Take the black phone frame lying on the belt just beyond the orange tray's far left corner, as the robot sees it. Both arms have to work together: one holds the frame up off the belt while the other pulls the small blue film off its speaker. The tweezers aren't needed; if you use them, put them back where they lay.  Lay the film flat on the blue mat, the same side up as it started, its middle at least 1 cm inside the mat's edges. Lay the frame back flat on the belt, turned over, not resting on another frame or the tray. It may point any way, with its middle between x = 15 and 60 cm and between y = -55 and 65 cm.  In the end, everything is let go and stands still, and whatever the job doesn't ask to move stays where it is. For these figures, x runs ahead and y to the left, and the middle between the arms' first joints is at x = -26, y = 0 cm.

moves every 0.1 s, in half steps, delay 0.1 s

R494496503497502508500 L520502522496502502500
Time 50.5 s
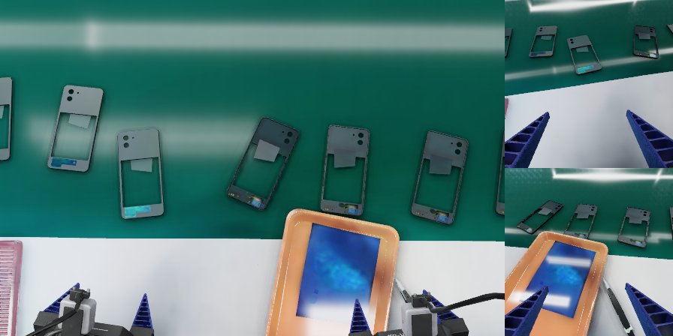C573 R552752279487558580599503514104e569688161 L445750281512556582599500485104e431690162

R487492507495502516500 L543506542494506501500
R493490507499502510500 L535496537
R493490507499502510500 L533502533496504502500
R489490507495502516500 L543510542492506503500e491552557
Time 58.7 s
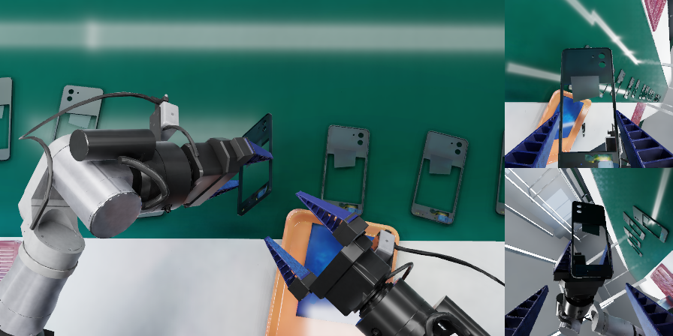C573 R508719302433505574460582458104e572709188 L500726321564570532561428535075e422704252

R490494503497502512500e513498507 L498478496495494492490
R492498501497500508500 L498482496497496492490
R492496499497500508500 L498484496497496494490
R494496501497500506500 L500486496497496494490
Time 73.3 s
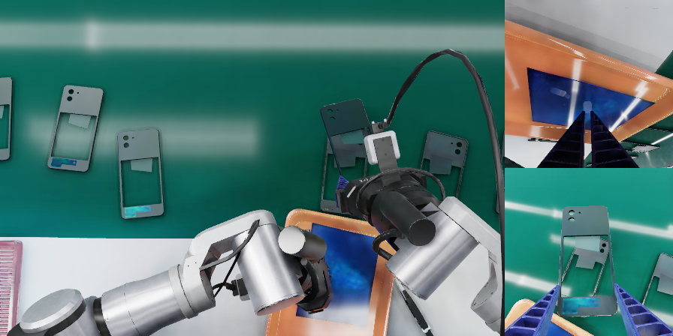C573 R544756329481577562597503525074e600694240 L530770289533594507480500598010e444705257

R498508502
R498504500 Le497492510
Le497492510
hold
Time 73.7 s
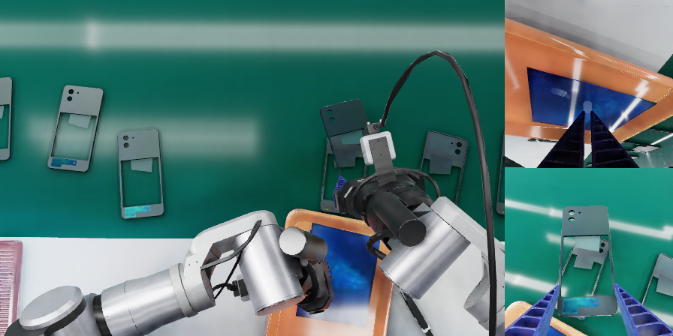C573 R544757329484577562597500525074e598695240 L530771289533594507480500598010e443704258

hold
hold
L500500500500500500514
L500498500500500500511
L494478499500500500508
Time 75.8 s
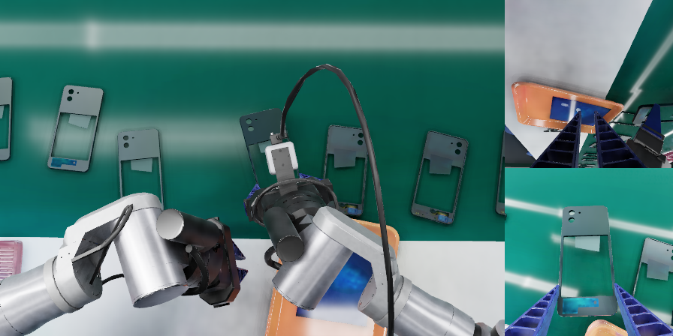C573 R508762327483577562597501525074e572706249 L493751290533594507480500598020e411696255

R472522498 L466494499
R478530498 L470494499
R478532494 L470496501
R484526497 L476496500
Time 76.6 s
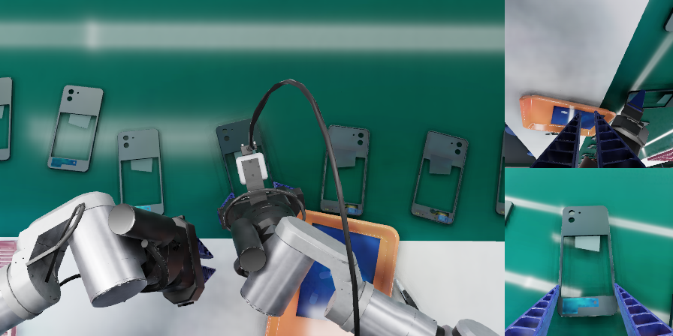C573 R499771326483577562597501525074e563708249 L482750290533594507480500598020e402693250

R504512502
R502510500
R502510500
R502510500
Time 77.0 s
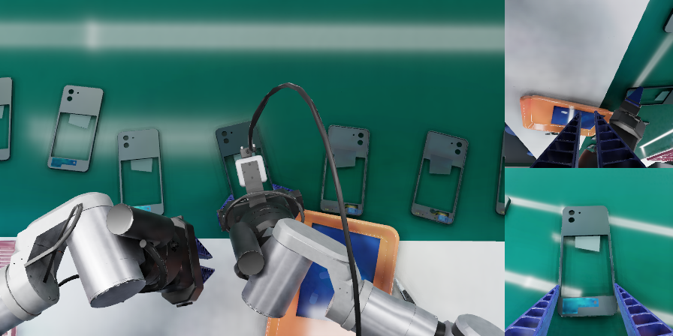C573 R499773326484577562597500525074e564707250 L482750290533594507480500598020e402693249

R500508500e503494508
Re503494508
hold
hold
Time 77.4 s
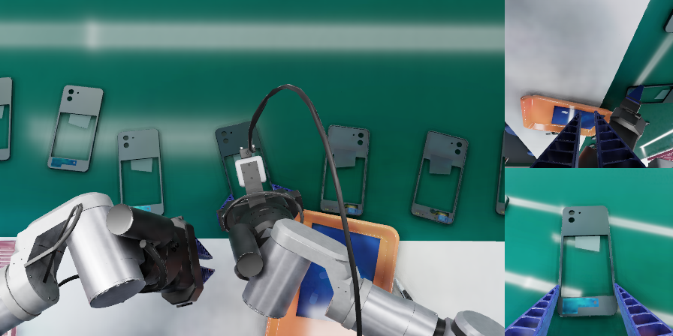C573 R499774326483577562597500525074e564707251 L482750290533594507480500598020e402693249

hold
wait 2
R502500498498500500519
R502498498498500500519
R504482498500500498517
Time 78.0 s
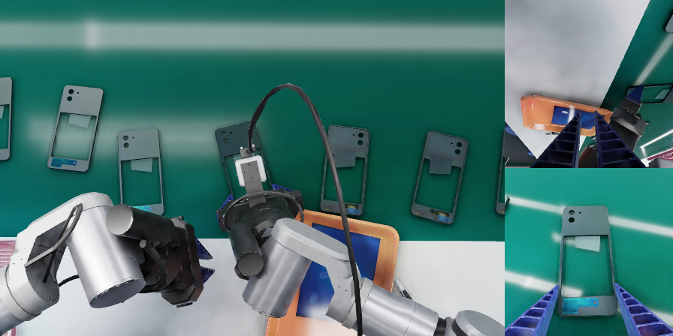C573 R499774326483577561597501526082e564707251 L482750290533594507480500598020e402693249

R506466499
R515434489
R532414479
R549418464
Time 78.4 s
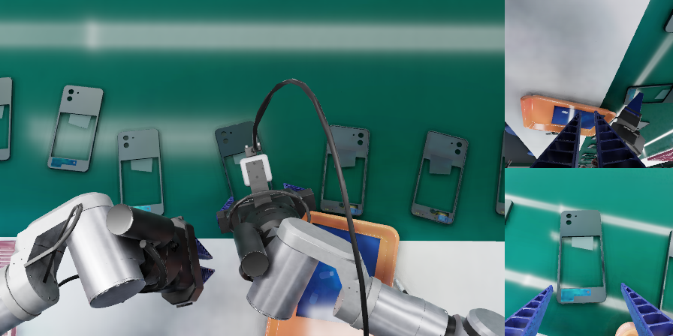C573 R503766323485578561597499525092e569706251 L482750290533594507480500598020e402693249

R556430455
R543456464
R522474482
R513488487
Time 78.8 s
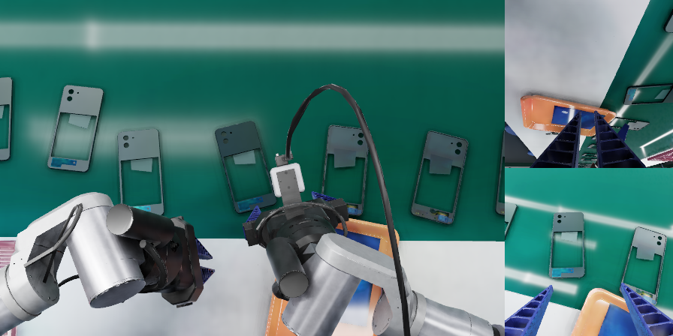C573 R512755316484577561597499526092e580704248 L482750290533594507480500598020e402693249

R513490491
R509492493
R506492495
R506492495
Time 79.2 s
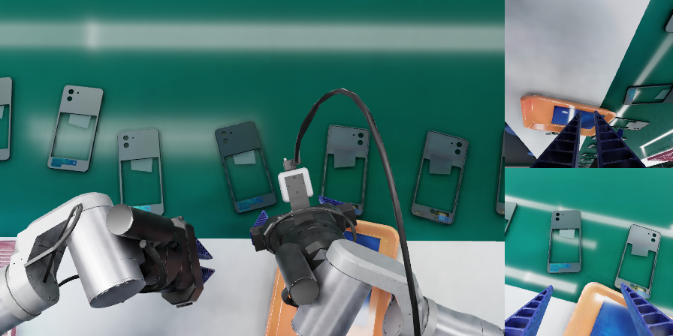C573 R515753314484577561597499526092e583703246 L482750290533594507480500598020e402693249

R508492495
R508492495
R504494496
R500496498
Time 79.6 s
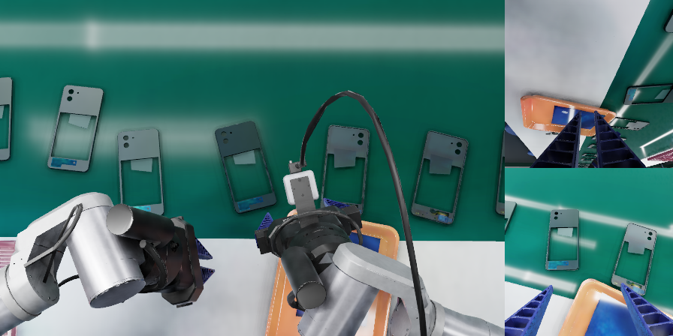C573 R517752313484577561597499526092e584703246 L482750290533594507480500598020e402693249

hold
hold
hold
hold
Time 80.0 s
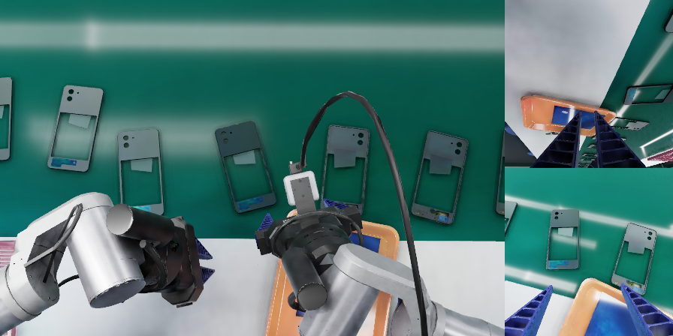C573 R516752313484577561597500526092e584703245 L482750290533594507480500598020e402693249

hold
hold
hold
hold
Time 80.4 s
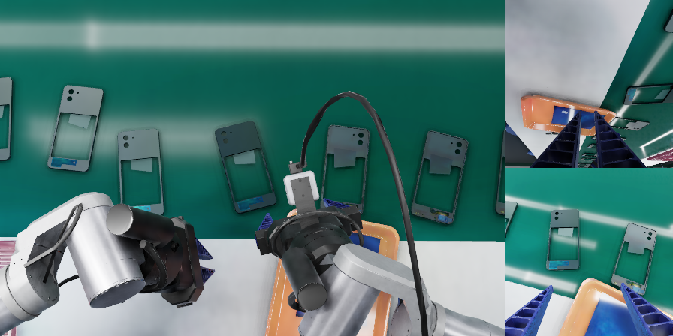C573 R516752313484577562597500526092e584703245 L482750290533594507480500598020e402693249

hold
hold
hold
hold
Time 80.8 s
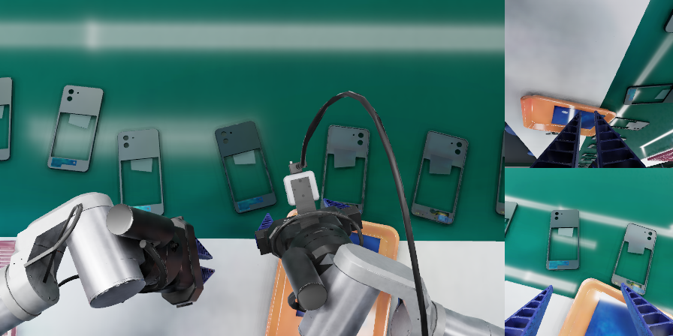C573 R516752313484577562597500526092e584703245 L482750290533594507480500598020e402693249

hold
hold
hold
hold
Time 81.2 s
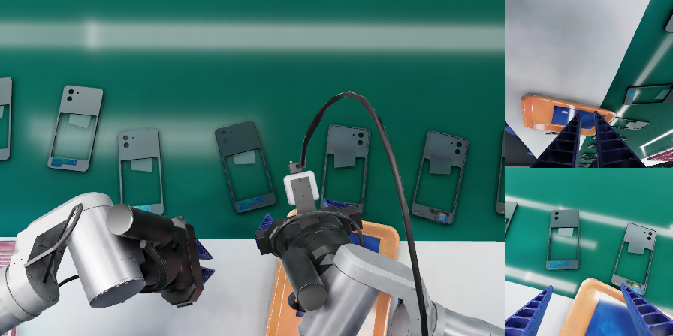C573 R516752313484577562597500526092e584703245 L482750290533594507480500598020e402693249

done
